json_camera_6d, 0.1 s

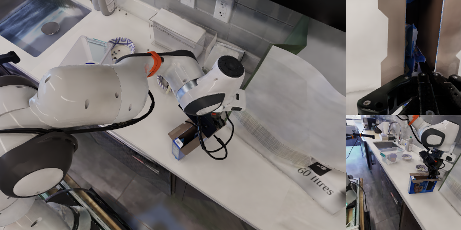R 121 23 903, -6 42 91, -63 -72 29, 1. Camera 949, 1 -45 -89
{"arm": {"position": [0.121, 0.023, 0.903], "rotation": [-0.778, 0.551, -0.301, -0.626, -0.723, 0.294], "gripper": 0.001}}

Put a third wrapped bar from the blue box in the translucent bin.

{"arm": {"position": [0.118, 0.017, 0.890], "rotation": [-0.779, 0.556, -0.291, -0.626, -0.721, 0.296], "gripper": 0.000}}
